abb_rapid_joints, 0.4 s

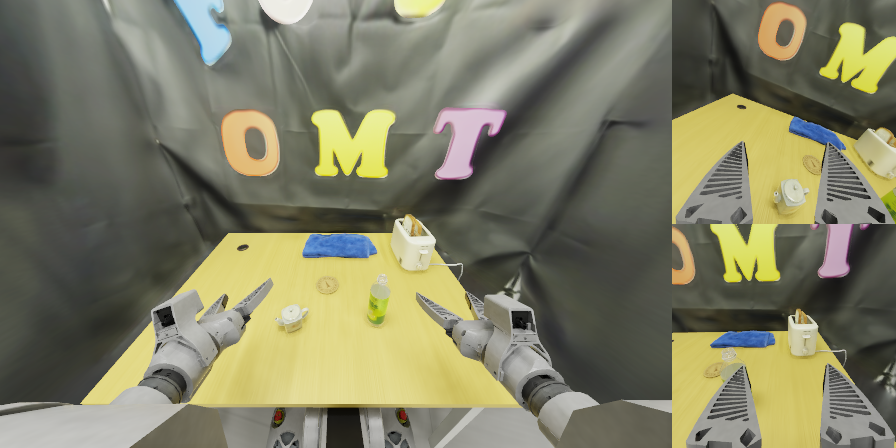R joints -144 3 9 -166 5 -23 6, 214 -257 234, 93 1 -36, 1 -100 0, 119. L joints 140 -17 -9 -168 -18 30 -12, 225 252 247, 95 -2 -32, 10 -94 33, 119. Base. Camera -118 26 648, 86 -1 -51, -1 -100 1
T_ROB_R: MoveAbsJ [-144.1,3.1,8.8,-166.4,5.3,-23.2,6.1], vmax, fine, tool0;
T_ROB_R: g_MoveTo 118.9;
T_ROB_L: MoveAbsJ [140.3,-17.4,-9.0,-167.5,-18.0,30.0,-11.8], vmax, fine, tool0;
T_ROB_L: g_MoveTo 118.6;
Set_base [0.0,0.0,0.0];

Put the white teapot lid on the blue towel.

T_ROB_R: g_MoveTo 118.8;
Set_base [20.1,-0.3,-0.1];
